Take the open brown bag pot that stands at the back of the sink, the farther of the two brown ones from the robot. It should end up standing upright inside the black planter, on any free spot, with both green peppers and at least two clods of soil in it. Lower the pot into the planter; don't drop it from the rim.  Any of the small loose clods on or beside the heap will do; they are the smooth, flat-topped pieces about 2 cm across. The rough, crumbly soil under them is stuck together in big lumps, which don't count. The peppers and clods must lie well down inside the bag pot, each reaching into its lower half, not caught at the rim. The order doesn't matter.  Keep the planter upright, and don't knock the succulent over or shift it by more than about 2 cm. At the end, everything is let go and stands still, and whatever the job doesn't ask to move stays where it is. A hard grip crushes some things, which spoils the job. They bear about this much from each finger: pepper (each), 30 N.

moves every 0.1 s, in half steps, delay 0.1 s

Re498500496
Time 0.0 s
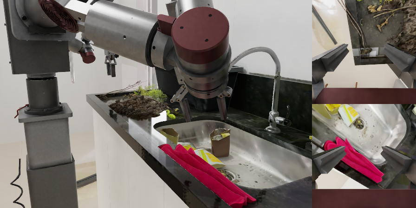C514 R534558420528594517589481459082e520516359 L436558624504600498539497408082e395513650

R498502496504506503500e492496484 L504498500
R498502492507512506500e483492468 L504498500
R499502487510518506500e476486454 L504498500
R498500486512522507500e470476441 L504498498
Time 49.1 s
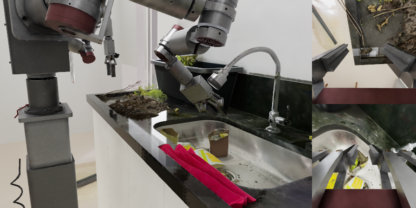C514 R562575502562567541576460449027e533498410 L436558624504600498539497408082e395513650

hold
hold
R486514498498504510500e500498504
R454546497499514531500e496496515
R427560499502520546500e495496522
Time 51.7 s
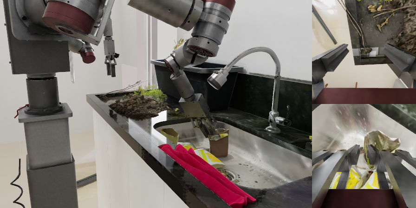C514 R555598504547581535577482439019e529504415 L436558624504600498539497408082e395513650

R500500500500500500495
R500500500500500500495
R498502501500500500495
R500502500500500500495
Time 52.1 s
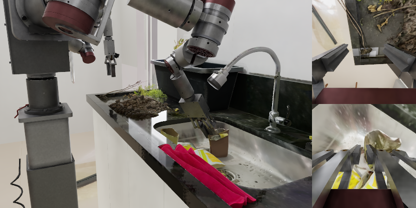C514 R555598504547581535577482439012e529505415 L436558624504600498539497408082e395513650

R500500500500500500495
R500500500500500500495
hold
hold
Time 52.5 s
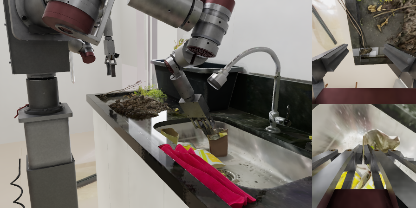C514 R555598504547581535577482439003e529504415 L436558624504600498539497408082e395513650

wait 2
R500488500500500500507
R500476500
R500470500
R502470499
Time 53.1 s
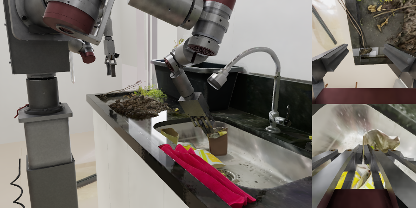C514 R554596504546582535577482439003e530503415 L436558624504600498539497408082e395513650

R503472501
R503484501
R503494501
hold
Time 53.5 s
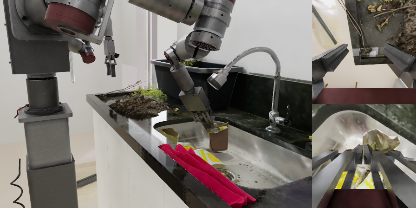C514 R554591504547581535577482439003e530501416 L436558624504600498539497408082e395513650

hold
R496488515e495498518
R484456550498504496500e484490554
R460420585499506494500e466478598
R431396603497506495500e448466620
